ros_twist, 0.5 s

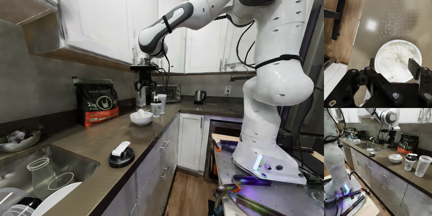R 564 -32 206, -2 3 -100, 94 33 -1, 66. Camera 236 522 284, 36 -90 -23, -93 -37 1

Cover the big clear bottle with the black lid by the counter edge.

twist: {linear: {x: -0.025, y: 0.141, z: -0.029}, angular: {x: 0.01, y: 0.00, z: -0.07}}
gripper: {position: 0.066}
